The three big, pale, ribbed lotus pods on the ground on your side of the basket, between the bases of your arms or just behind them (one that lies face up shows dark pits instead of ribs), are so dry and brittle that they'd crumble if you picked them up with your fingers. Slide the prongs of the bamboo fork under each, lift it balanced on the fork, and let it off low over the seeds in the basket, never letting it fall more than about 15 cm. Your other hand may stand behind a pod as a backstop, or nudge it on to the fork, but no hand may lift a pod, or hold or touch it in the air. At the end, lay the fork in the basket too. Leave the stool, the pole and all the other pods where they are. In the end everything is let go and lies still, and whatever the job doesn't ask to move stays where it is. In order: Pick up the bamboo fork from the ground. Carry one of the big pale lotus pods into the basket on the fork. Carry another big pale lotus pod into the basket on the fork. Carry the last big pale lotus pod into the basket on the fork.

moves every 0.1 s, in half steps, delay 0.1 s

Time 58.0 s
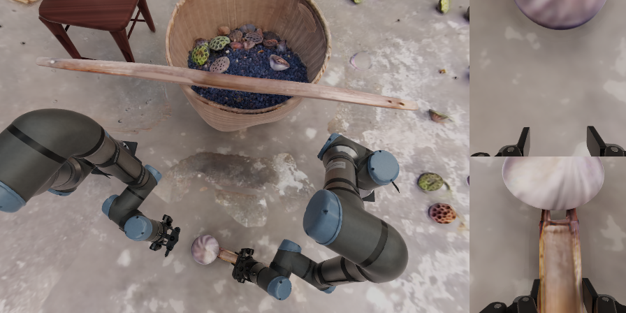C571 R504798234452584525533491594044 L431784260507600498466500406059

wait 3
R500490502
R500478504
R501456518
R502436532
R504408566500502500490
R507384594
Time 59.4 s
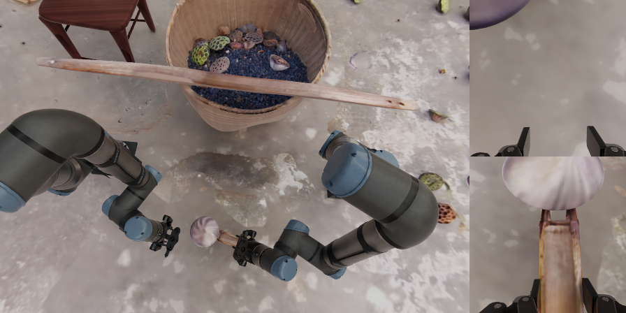C571 R505774254453584525534491593044 L431784260507600498466500406059

R514350678
R514352680
R514352680500506500490
R514352680
R514350680
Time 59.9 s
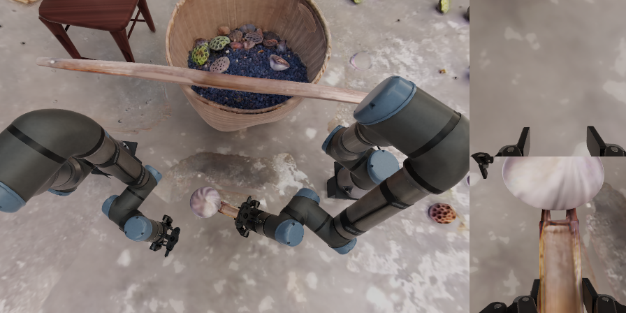C571 R506751281453584526537491593044 L431784260507600498466500406059

R514348678500506500490
R514344676
R509340672
R507336670500506500490
R501332666
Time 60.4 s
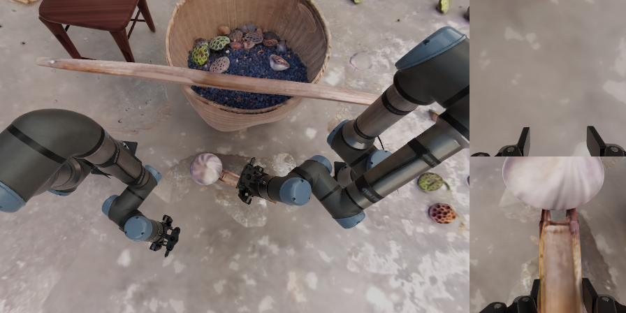C571 R508725310454585528539491591044 L431784260507600498466500406059

R497332664
R487336667500506500490
R481340671
R472354682
R466366690500504500490
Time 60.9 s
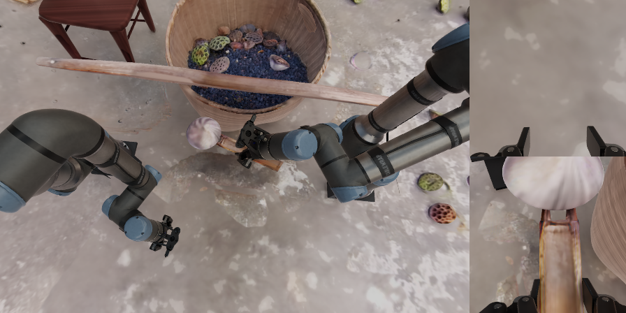C571 R506703333455585529542491590044 L431784260507600498466500406059

R463382698500504500490
R459396705500506500490
R460410713
R462420716500506500490
R466432720500506500490
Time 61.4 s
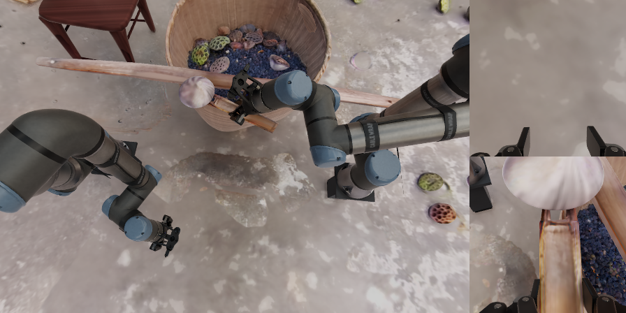C571 R500685365456585530544491589044 L431784260507600498466500406059

R472442724500506498490
R482456723500508498490
R492466725498508498490
R514486718498510496490
R530502711498512496490
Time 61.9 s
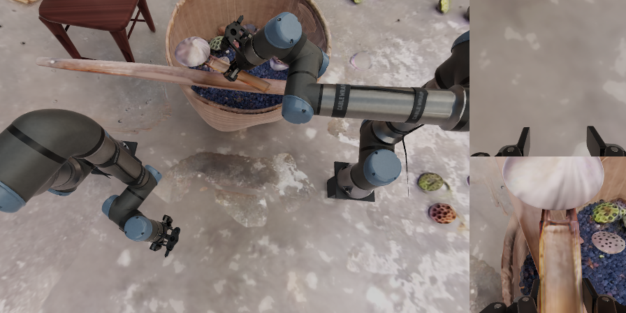C571 R496677399458585531548491588044 L431784260507600498466500406059

R559528691496514494490
R580546674496514494490
R604570648496516492490
R621586628494516492490
R634602601493518490490
